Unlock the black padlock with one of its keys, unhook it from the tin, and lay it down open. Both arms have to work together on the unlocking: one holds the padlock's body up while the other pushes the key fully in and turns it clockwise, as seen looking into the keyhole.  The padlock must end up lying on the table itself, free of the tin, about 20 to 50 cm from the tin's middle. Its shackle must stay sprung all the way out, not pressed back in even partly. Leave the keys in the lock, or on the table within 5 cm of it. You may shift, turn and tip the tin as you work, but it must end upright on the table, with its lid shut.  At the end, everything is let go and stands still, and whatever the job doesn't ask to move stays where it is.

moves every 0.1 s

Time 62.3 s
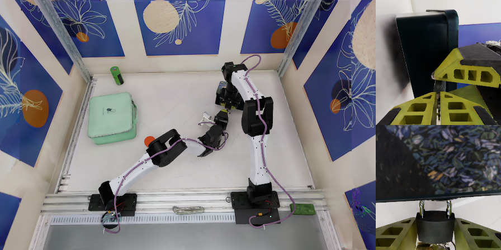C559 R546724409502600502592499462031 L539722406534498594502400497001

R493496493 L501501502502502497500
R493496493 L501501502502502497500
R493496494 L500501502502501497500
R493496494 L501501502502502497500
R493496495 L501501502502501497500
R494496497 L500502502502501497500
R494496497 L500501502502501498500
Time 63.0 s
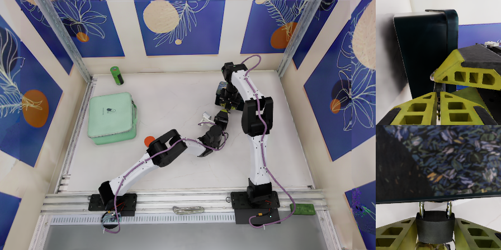C559 R546724408502600501592499462031 L539722406535497594501400496001

R494496497 L500501502
R494496497 L500501502
R494496497 L500500502504501506500
R494496497 L500500502507500513500
R494496497 L500499502510500520500
R494496497 L500499502511500523500
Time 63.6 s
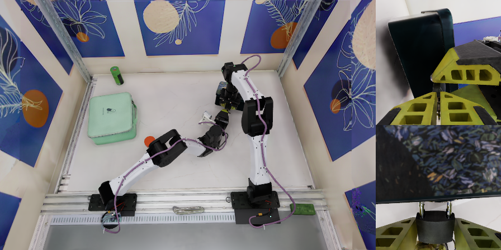C559 R546724408502600501592499462031 L539722406534496594511401492001

R494496497 L501498502512500525500
R494496497 L501498502512500526500
R494496497 L501498501512500527500
R494496497 L501498501512500527500
R494496496 L501498501511500527500
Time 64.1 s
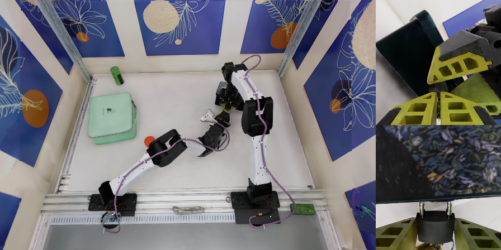C559 R546724408502600501592499462031 L540720406535495594540411480001

R494496497 L501498501511500527500
R494496496 L501498501511500527500
R494496497 L501498501511500528500
R494496497 L502498501511500528500
R494496497 L502498501511500529500
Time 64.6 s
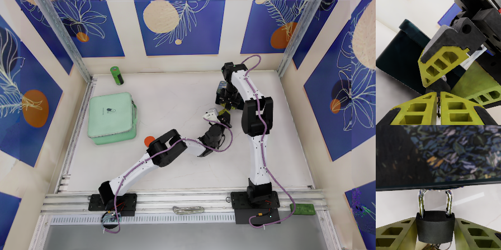C559 R546724408502600501592499462031 L540718406536494593568433470001

R494496497 L502499501511500529500
R494496497 L502499501510500529500
R494496497 L502499501510500529500
R494496497 L502499501510500529500
R494496497 L502499501507500522500
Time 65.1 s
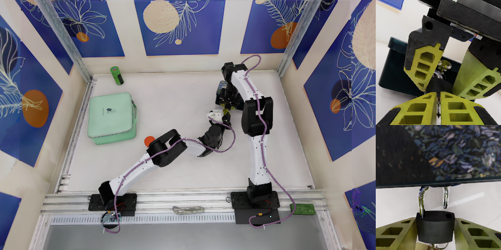C559 R546724408502600501592499462031 L541717405537493593585461464001

R494496497 L501500501504500515500
R494496497 L501500502501501509500
R494496497 L500500502500501506500
R494496497 L500500502499501505500
R494496497 L500500502499501504500
